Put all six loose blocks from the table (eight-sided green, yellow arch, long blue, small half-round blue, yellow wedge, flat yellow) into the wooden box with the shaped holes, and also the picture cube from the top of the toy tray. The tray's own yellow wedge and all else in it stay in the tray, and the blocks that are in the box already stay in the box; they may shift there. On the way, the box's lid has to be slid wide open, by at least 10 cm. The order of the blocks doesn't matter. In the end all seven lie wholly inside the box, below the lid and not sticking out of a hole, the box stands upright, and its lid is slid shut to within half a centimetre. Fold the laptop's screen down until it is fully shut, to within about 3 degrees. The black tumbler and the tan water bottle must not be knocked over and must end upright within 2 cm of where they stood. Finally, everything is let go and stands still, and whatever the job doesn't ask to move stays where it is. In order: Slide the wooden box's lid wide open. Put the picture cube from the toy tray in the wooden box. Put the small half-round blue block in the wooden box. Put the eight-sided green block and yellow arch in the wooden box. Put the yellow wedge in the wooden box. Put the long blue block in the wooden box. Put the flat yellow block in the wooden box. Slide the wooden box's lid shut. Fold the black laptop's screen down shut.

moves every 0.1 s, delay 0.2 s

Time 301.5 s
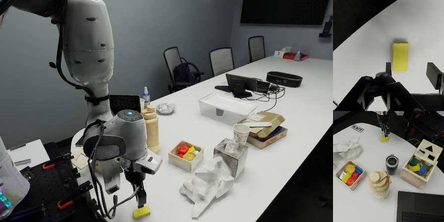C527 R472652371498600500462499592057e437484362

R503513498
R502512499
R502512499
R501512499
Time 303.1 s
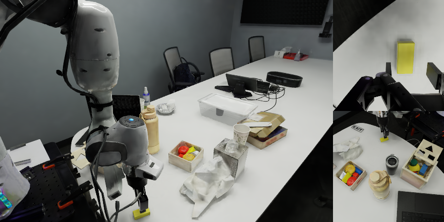C527 R473656370499600500463500593057e440489363

R499497500
R498498500
R497498500
R497499500
R497499500
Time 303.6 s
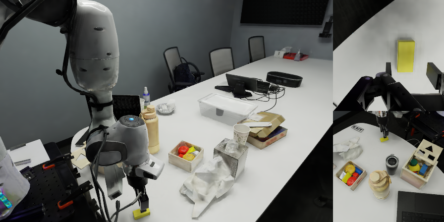C527 R474656370500600500462500593057e440488363

hold
hold
hold
hold
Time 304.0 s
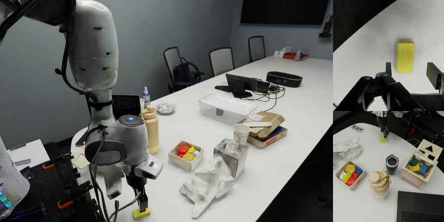C527 R473655370500600500462500593057e440488363

hold
R500512500
R501524500500499500500
R501535500
R503544501
R506539501500499498495
R507531502500499498495
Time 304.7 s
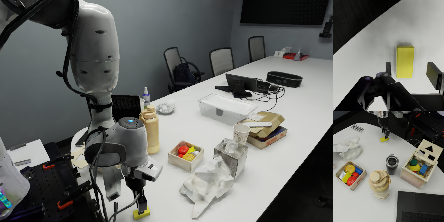C527 R472658370498600500462499593057e441490363

R508521502500499498491
R508514501500499498494
R508510501500499497488
R507509500500499498492
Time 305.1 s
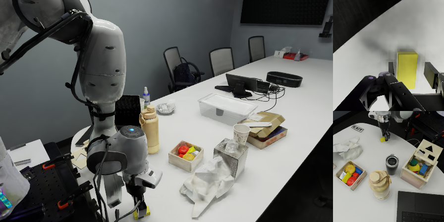C527 R471665370498600500462499592048e445496364

R505509500500500498460
R503508500500500499463
R502505500500500499466
R500502500500500500472
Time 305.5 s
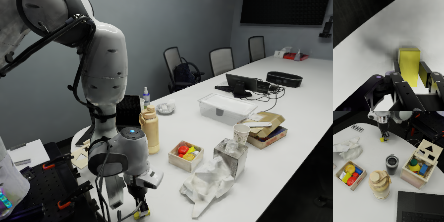C527 R473666370499600500461500592032e446498365

R500490500500500500472
R499478501500500500472
R493460511
R486443520
R474433532498494501490
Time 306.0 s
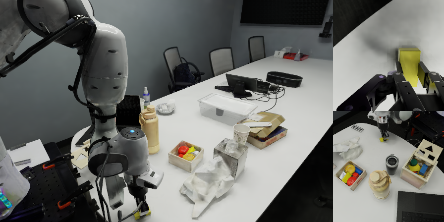C527 R474666370500600500461500592029e445497366

R465428541497490501490
R467444531497492501490
R463447533496492501490
R461450533496490501490
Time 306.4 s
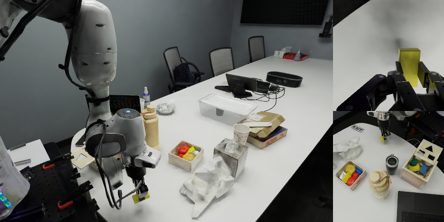C527 R472652380503600499454502589029e435486371

R458449539495488500490
R455447547496486500490
R455452546496487500490
R457457540497489500490
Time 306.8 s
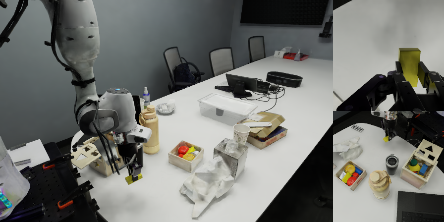C527 R464640392505600495442507581029e420475379

R461463532497490500490
R471473517498494501490
R472477516498495501490
R471478519498494501490
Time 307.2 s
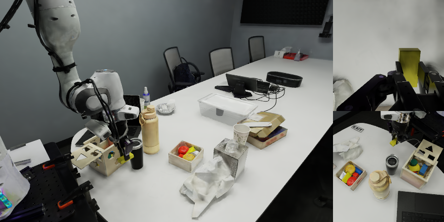C527 R455630406509599493431511571029e404468383

R468476525497492500490
R473480519498495500490
R472481521498495500490
R473482521497494500490
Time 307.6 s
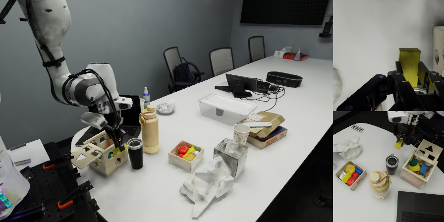C527 R448625415511599493424513564029e397465382

R471482526497493499490
R478484519497495499490
R477487522497498499490
R476490524
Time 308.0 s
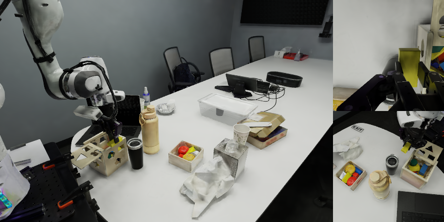C527 R441622423512599493419514557029e393463380

R472491530498500500490
R478493523
R477501522
R477510521497503500490
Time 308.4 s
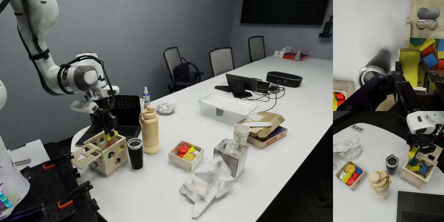C527 R434620432514599493417515554029e390463381

R474517524497503500490
R479531517497503500490
R487540508497503500490
R495536501498504500490
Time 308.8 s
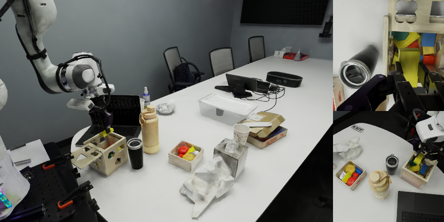C527 R427622439513599494416515553029e388464385

R500535495498504500490
R502530494499504500490
R502526494500503500490
R501522495500503501490
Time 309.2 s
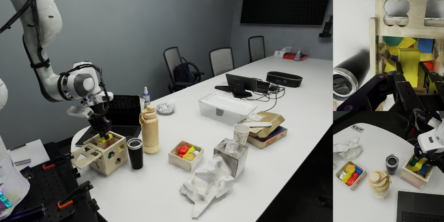C527 R425632440514599491417516553029e388470396

R501519495500503501490
R500515496500503501490
R500513497501503501490
R499511497501503501490
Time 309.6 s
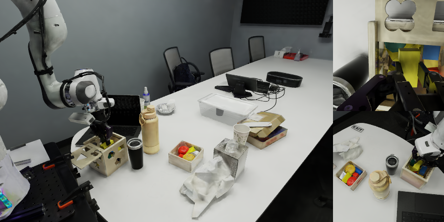C527 R426638438514599491417517553029e389474401

R498511497501503501490
R498511497500504501490
R498509497500504501490
R498507498500504501490
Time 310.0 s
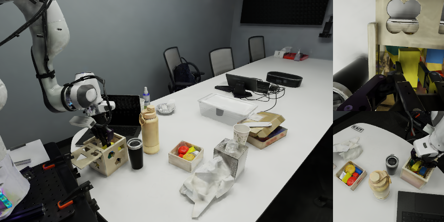C527 R427641437514599491417517552029e390477404

R497504499501503501490
R497502500501503501490
R497501499501503502490
R497500499500504502490
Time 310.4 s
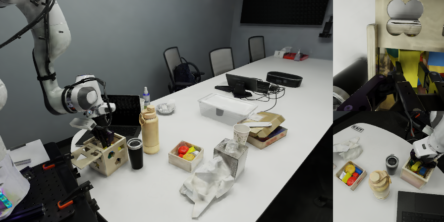C527 R427643437515598491417517553029e390478406

R497500499500503501490e503499498
R498499499
R498499499
R498499499
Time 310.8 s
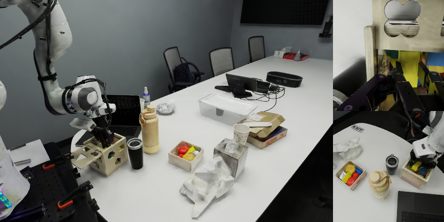C527 R427644437514599491418516555029e391479406

R498498499
R499498499
R499498499
R499498499
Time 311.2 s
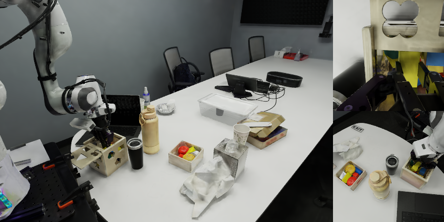C527 R426644437513599491418516555029e391479406

R499498499
R499498499
R500498499
hold
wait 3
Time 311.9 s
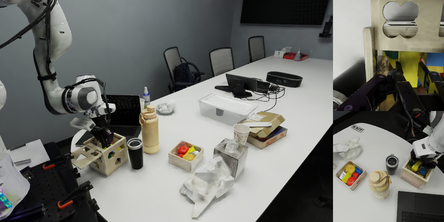C527 R426643437513599491418516555029e391478405

hold
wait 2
R500500499500500500514
R500500499500500500509
R500500499500500500509
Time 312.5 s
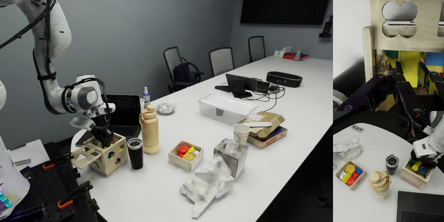C527 R426643437513599491418516555029e391478405

hold
R499489501
R497478503
R495461510
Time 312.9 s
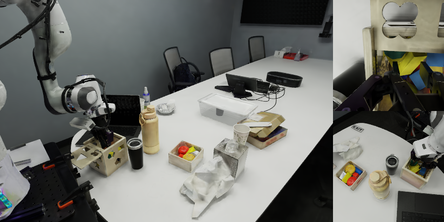C527 R426643437513599490418516555037e391478405

R494448517500500501500
R483446503497501507463
R473448486494502512463
R468467470493501516467
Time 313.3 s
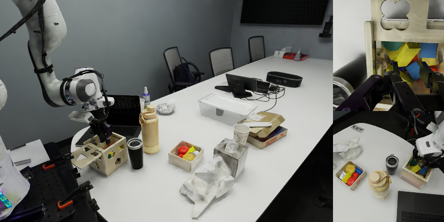C527 R425634440513599489418517555036e389472398

R469484460493501516476
R473498458494500515486
R477509460494500514495
R480513467495500512500
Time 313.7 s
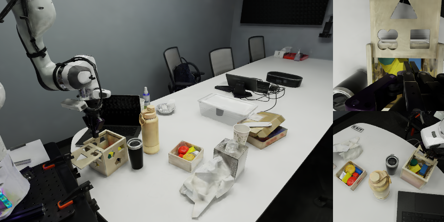C527 R416624432500598481418511556003e389464386

R484513474496500511500
R488512480497499509500
R491511485498499507500
R494511489499499506500
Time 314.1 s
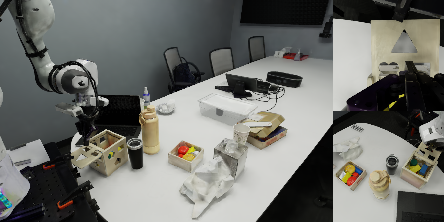C527 R410627421489596474418505556000e390464384

R495511492499500505500
R496510494500500504500
R497510495500500503500
R497509495
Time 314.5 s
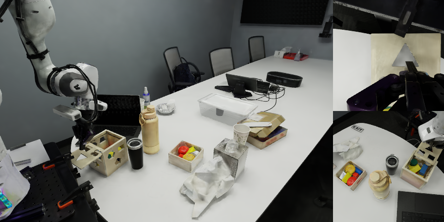C527 R407628416484595472417503556000e391464384

R497509495500500503500
R498509497
R500508499
R501508502
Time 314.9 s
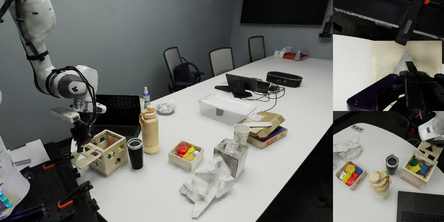C527 R406629414482594470417502556000e391464385

R502507503
R502506504
R502506504
R502506504
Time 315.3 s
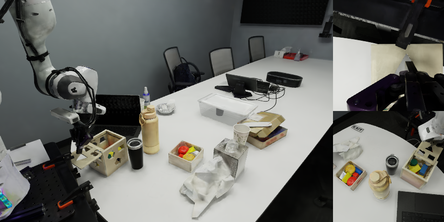C527 R405630413482594470417502556000e391465385

R503506504
R504505505
R503504505
R502502504
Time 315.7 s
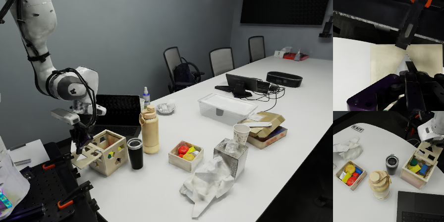C527 R405631413481594471417500556000e392465386

R501501503
hold
hold
hold
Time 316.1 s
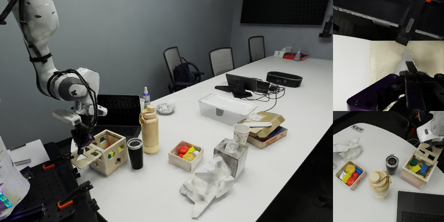C527 R406632414481594471417500556000e393466387

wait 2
R500507499
R500515499
R499522499
R499527499
R500522499
R501515500
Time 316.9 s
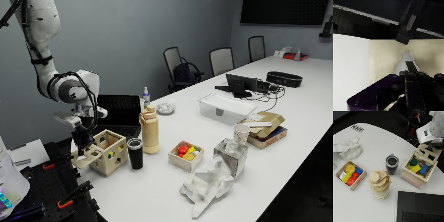C527 R406635414481594472417500556000e394468390

R506508507
R510502514
R514500519
R515499521
